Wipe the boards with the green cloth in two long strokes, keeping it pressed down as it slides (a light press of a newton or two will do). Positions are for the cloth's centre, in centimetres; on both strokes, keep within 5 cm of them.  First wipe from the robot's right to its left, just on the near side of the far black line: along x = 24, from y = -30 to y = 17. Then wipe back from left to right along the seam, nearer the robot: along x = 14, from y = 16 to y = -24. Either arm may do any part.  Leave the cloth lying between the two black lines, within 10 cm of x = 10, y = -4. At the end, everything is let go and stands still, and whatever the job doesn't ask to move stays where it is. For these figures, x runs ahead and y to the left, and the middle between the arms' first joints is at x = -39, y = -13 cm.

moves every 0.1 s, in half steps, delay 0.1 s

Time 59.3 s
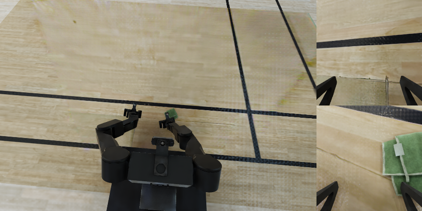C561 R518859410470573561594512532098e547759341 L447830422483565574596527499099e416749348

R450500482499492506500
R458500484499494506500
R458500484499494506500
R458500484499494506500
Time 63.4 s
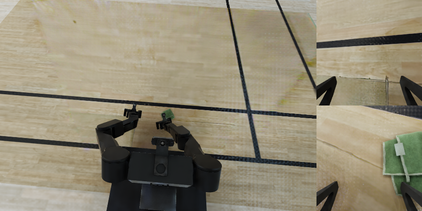C561 R510859407466573559592514536098e543759341 L447830422483565574596527499099e416749348

R480490504
R484492503
R492494505
R496494504
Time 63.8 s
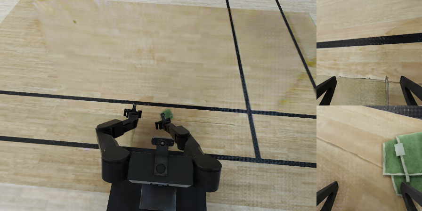C561 R508858407464573558591515538098e543759340 L447830422483565574596527499099e416749348

R501496506
R504498504
R509500505
R509500505
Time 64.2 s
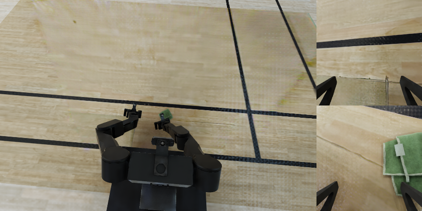C561 R506858407463573558591516538098e543759340 L447830422483565574596527499099e416749348

R511500505e506500501
R508500503
R504498502498506504500
hold
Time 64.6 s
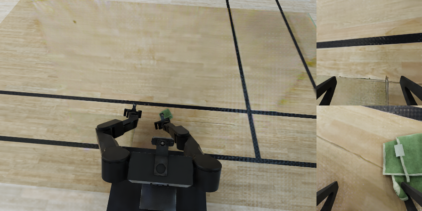C561 R507858407464573558591514539098e543759341 L447830422483565574596527499099e416749348

hold
hold
hold
hold
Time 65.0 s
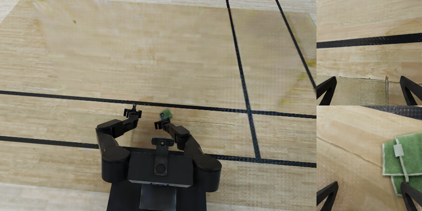C561 R507858407464573558591515538098e543759341 L447830422483565574596527499099e416749348

hold
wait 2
R500500502
R498498502
R496498502
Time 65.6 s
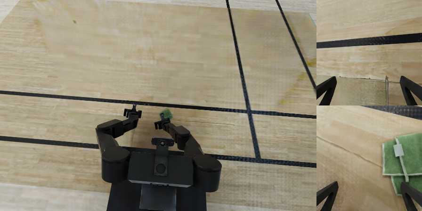C561 R507858407463573558591515538098e544759341 L447830422483565574596527499099e416749348

R490496501502498500500
R486496501
R482496500
R486498499
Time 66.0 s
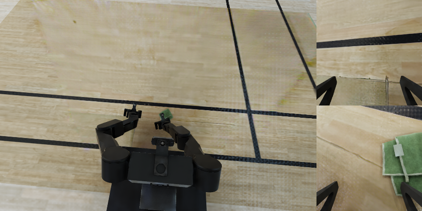C561 R507858407464573558591515538098e544759341 L447830422483565574596527499099e416749348

R484498497500496500500
R486498497
R488498499
R490498499
R490498501
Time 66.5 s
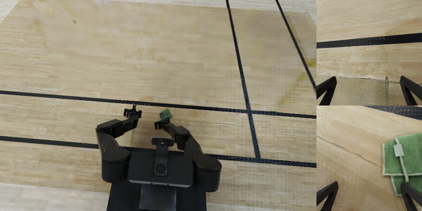C561 R506858407463573558591515539098e543759341 L447830422483565574596527499099e416749348

R490498501
R494498501
hold
hold
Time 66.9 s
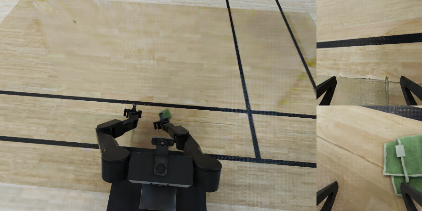C561 R504857407463572558591515539098e542758341 L447830422483565574596527499099e416749348

hold
R504500500
hold
hold
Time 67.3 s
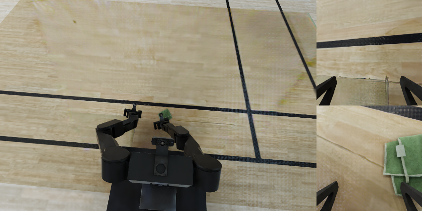C561 R504858407462573558591515540098e542758341 L447830422483565574596527499099e416749348

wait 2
R500498504
R499496506
R501496508
R503494510
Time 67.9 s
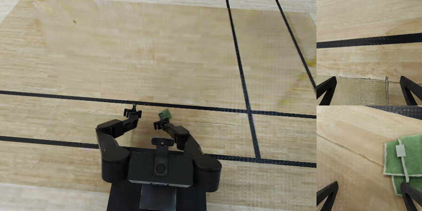C561 R505858407462573557590516540098e543758341 L447830422483565574596527499099e416749348

R501494510504502500500
R497492510
R497492508
R497490510
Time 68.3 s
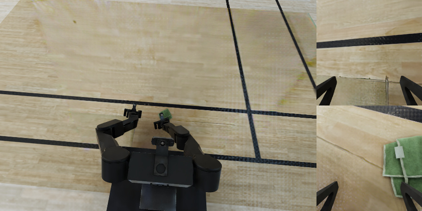C561 R505857407463572558591515540098e543758341 L447830422483565574596527499099e416749348

R494484517
R490480519504500502500
R490474527506500501500 L512504505500502500500
R485468532506500503500 L525508508500506500500
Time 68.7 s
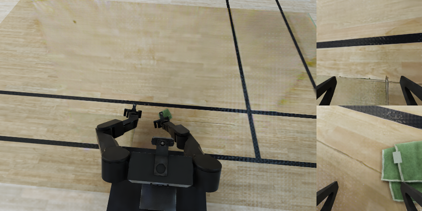C561 R505855410463572560591513540098e543757342 L447830422483565574596527499099e417750348

R483462538506500503500 L547516514500510502500
R484460540506500503500 L572522517500514500500
R481464534507500505500 L570520520500514502500
R496472526506504503500 L562514520502512502500
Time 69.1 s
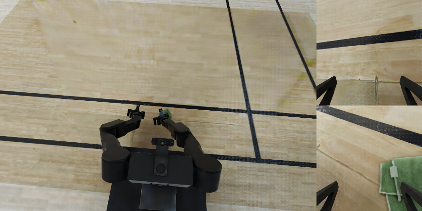C561 R503849416462569561590513541098e543754344 L457834422488566574596525493099e423751350

R514480523504506500500 L557512525502512504500
R509482515 L553508525502510504500
R526474526503508506500 L562508524502512502500
R541464534505512508500 L566510522502514502500
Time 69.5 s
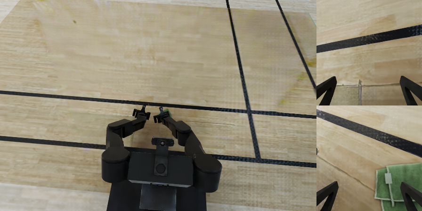C561 R506845420464567564591512539098e547753346 L470839424495567574596525484099e434754352

R541466532505512506500 L550508519502510504500
R550472523503514506500 L554506517504510504500
R549478512501516508500 L556508519504512504500
R541482504499512508500 L550508518502510504500
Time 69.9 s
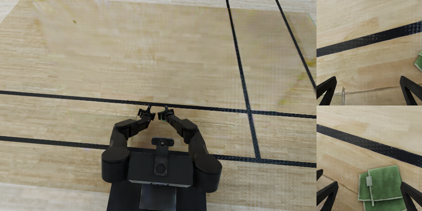C561 R516842424469566568594512532098e556751347 L480842425500567574594525478099e443755353

R553482507499514508500 L550504516502510504500
R555478509501516510500 L546504516502510504500
R555480509501516508500 L542504516504508504500
R563482506501516508500 L543502514504508502500
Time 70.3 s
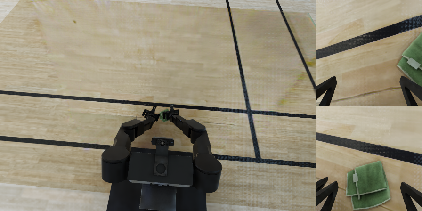C561 R530840424475566571597515521098e569750346 L491846425505567574592525471099e455756352

R561480504501518508500 L541504510502508502500
R562480502503518508500 L535504509502508504500
R564480498503518508500 L529502509502506504500
R564484492501518508500 L527504506502506504500
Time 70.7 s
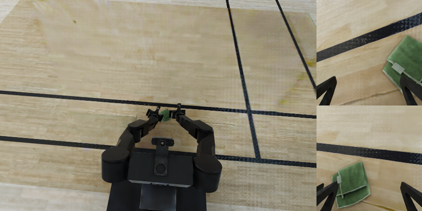C561 R544837425482565574598517509098e580749344 L499848425509567574591525466099e465756351

R561488490499516508500 L525504506502506504500
R563490488499518508500 L515502507502504504500
R565490484501520508500 L507498507
R564494478501518510500 L499496508
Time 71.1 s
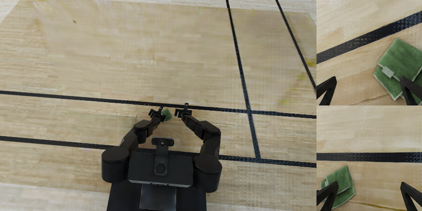C561 R558832424489563577598520497098e590747340 L503848425511566574590525464099e472756350

R564500470499518508500 L502502498500502504500
R560502470499518506500 L509506491
R546500474499514508500 L515510487498506502500
R534500479499512508500 L514512483498506502500
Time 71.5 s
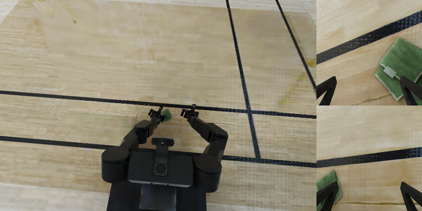C561 R571831421496563577596523486098e598746336 L503849425511567574589526464099e473756350

R519504484499508506500 L507508487
R515506485498506504500 L505506491
R514506483498506504500 L511506491
R518506482498508504500 L507508491498504502500
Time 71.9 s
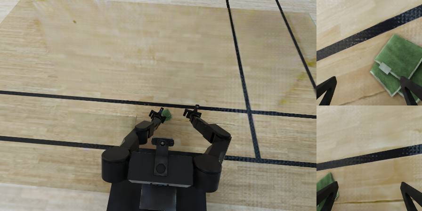C561 R575830420498563578595524483098e602746334 L504850423511567573589526463099e474757349

R520508482498508504500 L505508489
R513508485500506504500 L507504491
R507508485498504504500 L507504493
R503510488 L511506489
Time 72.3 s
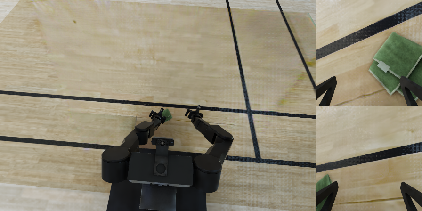C561 R579829418500563578595525480098e604745332 L505851422511568573589526462099e474757349

R501510490 L507508487498504502500
R499510492 L509508487
R499510492 L511506489
R499510490 L509504493
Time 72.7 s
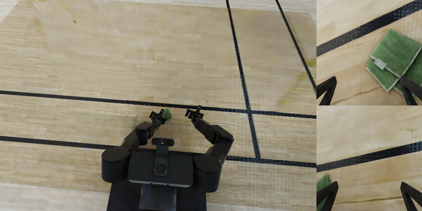C561 R579829418500563578595525480098e604745332 L505852421512569572588526461099e474757348

R499508492 L504502496
R497508492 L506500497
R498504496 L506500497
L504500498
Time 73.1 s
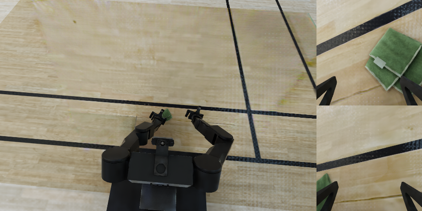C561 R579830417500563577594526479098e604746331 L505853420512569572588526461099e474758348

hold
hold
L506500497
L504500500
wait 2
L504500500
hold
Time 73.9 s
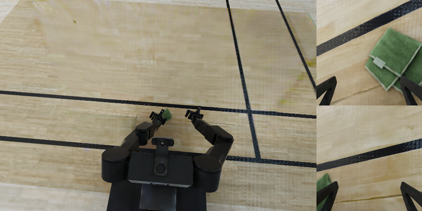C561 R579830417500563577594526479098e604746331 L506853420512568572588526460099e475758348

hold
hold
L494500501
hold
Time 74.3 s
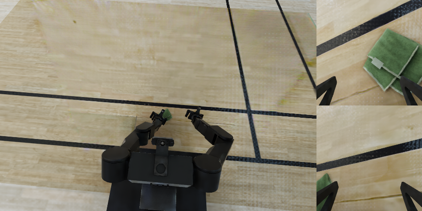C561 R579830417500563577594526479098e604746331 L506852420512568572588526460099e475758348

hold
hold
hold
hold
L496502500
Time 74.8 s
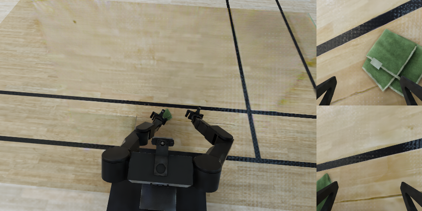C561 R579830417500563577594526479098e604746331 L507852420513568572588526460099e475758348

L496502500
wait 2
L500504498
L497506494
L495508492498500502500
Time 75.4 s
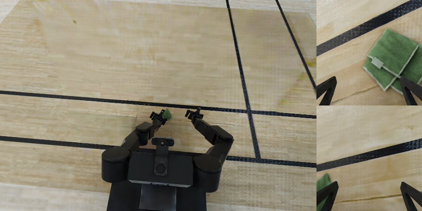C561 R579830417500563577594526479098e604746331 L505853420512569572588527460099e475758348

L505508488
L505506491
L507506491
L503506492498502500500
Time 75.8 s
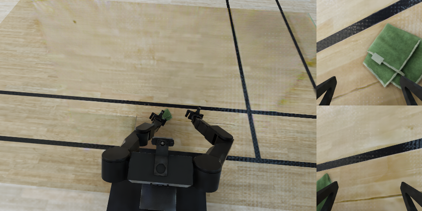C561 R579830417500563577594526479098e604746331 L505854418512569571588527460099e475758347

L503506494
L506502497
L504500498
hold
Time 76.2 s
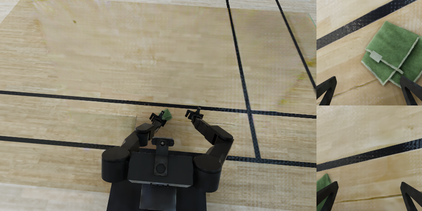C561 R579830417500563577594526479098e604746331 L505855417512570571587527459099e475759347

L506498499
L506498499
L504500500
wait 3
L500502498
L500502496
L500504496
L498504496
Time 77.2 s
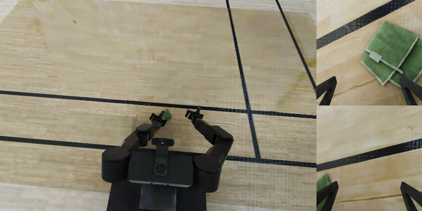C561 R579830417500563577594526479098e604746331 L506855417512570571587526459099e475759346

L494504499500498502500
L492502501
L488502503
L490502503
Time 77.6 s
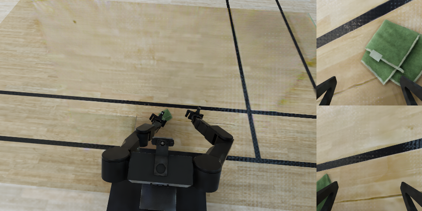C561 R579830417500563577594526479098e604746331 L505856416512570571587527459099e475759346

L490502503498498500500
L484502503
L488502505
L490500505e502500500
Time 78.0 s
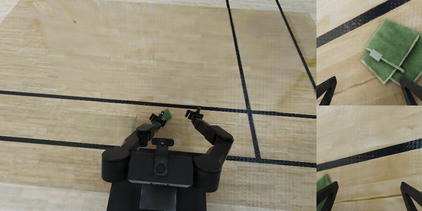C561 R579830417500563577594526479098e604746331 L505856416513570570587526458099e475759346

L486500505
L492498505
L494498505
L496496504
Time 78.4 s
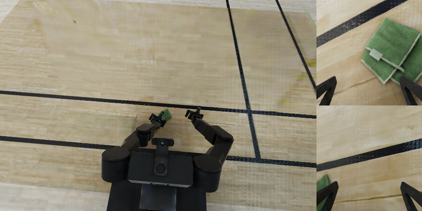C561 R579830417500563577594526479098e604746331 L504856416512570570587527458099e475759346

L498496504
L496498504
hold
hold
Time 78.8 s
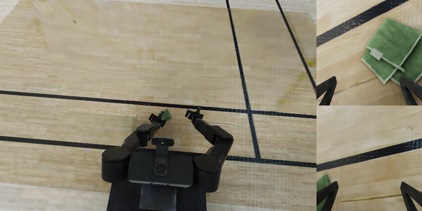C561 R579830417500563577594526479098e604746331 L504856416511570570587527459099e475759346

L498500502
L494500503500498500500
L488500505
L483500508502496500500
L473498511502494500500
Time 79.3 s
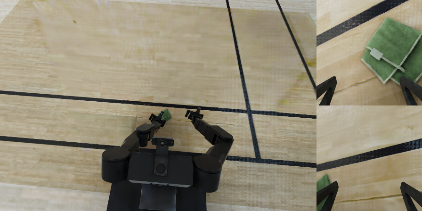C561 R579830417500563577594526479098e604746331 L504857416512570570588526459099e475759346

L467500511500492502500
L463500511500492502500
L463500511500492502500
L455502512498490502500
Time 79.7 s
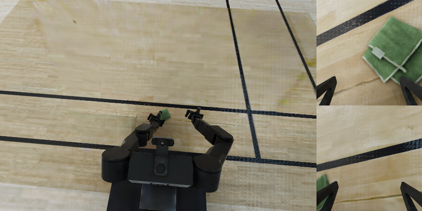C561 R579830417500563577594526479098e604746331 L500857417509570571589526462099e473759347

L445502513498490502500
L447502513500490502500
L445504511500490502500
L461502508500492502500
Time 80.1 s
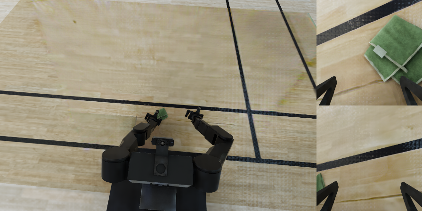C561 R579830417500563577594526479098e604746331 L493857419506570571590526466099e470759348

L463502507500492502500
L463502507500492502500
L463500507500492502500
L461502508500494502500e480500504
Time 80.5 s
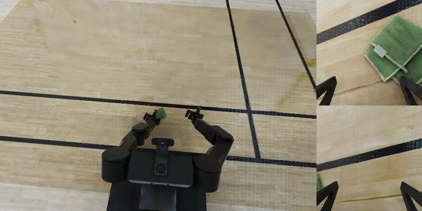C561 R579830417500563577594526479098e604746331 L490857420504571571591526469099e468759348

L466502505
L470502505500496504500
L476500504498496502500
L480500504
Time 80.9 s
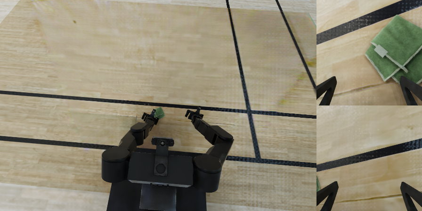C561 R579830417500563577594526479098e604746331 L486857421502571571592526471099e466759348

L482500504
L486500501
L490500501
L488502501
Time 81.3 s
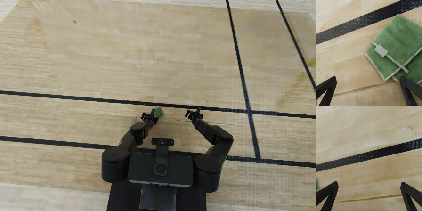C561 R579830417500563577594526479098e604746331 L485857421502571571592526472099e466759349

L490500503
L494500501
L496500500
hold
L498498504
L499494506502500500500
L499492510
L503490512
L507486513504500500500
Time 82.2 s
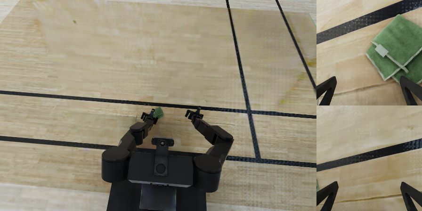C561 R579830417500563577594526479098e604746331 L484857422501571571592526472099e465759349

L515484513
L523488510504504498500
L525486510504506498500
L523490508
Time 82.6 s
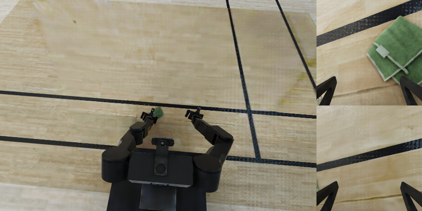C561 R579830417500563577594526479098e604746331 L484856423501570571592527473099e465759349

L526492504
L522490504
L522490504
L523492506
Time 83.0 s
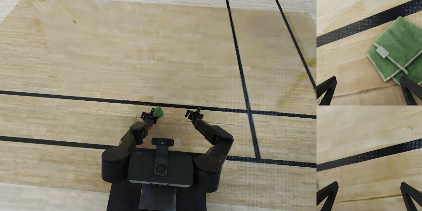C561 R579830417500563577594526479098e604746331 L484856423501570571592527473099e466759349

L522492504
L516492505
L517492506
L512494505
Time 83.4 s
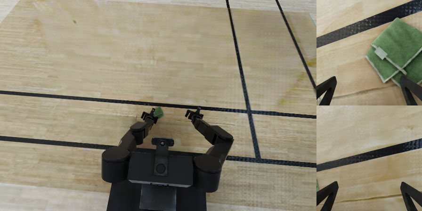C561 R579830417500563577594526479098e604746331 L485855423501570572592527472099e466759349

L508496503
L504500500
hold
hold
